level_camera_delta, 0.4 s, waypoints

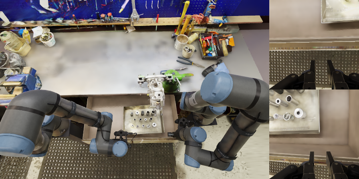R 248 1071 174, -22 96 16, 97 22 1, 22. L -104 1114 108, -8 98 15, 100 8 2, 22. Camera 1069, -1 90 44, 100 1 0

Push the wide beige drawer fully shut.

R500500500500500500499 L499517514500499501499
